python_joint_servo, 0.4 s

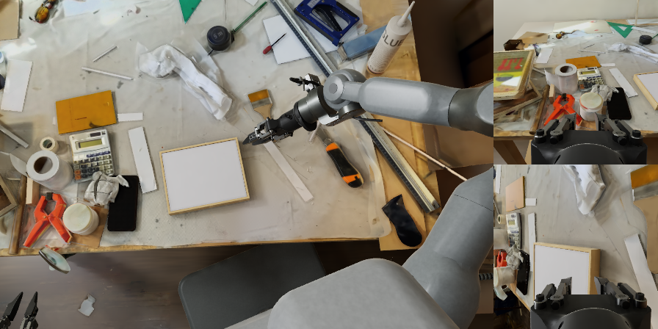R joints 56 40 -121 96 160 -34 -6, 480 -115 81, 13 70 -70, -9 -70 -71, 37. L joints 149 -49 -118 -122 -62 25 42, 295 455 237, 76 -30 -57, -37 -93 0, 30. Camera 127 41 1193, 26 -11 -96, -38 -93 0
right.servo_j([0.971, 0.690, -2.105, 1.679, 2.793, -0.588, -0.112])
right.gripper.move(0.037)
left.servo_j([2.609, -0.847, -2.051, -2.137, -1.086, 0.439, 0.739])
left.gripper.move(0.030)

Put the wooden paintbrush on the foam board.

right.servo_j([0.976, 0.795, -2.087, 1.812, 2.689, -0.245, 0.237])
right.gripper.move(0.038)
